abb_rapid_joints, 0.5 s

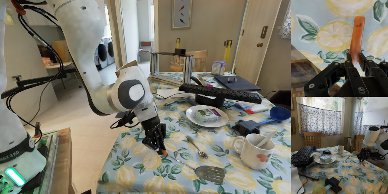R joints 6 22 -25 -139 -53 173 101, 495 -157 40, 17 -31 -93, 88 47 1, 21. Camera 289 -526 482, 35 83 -43, 91 -41 -6
MoveAbsJ [6.4,22.2,-25.0,-139.5,-53.1,173.1,100.7], vmax, fine, tool0;
g_MoveTo 21.2;

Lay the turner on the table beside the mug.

MoveAbsJ [4.0,17.3,-22.2,-142.0,-49.4,169.4,95.8], vmax, fine, tool0;
g_MoveTo 0.4;
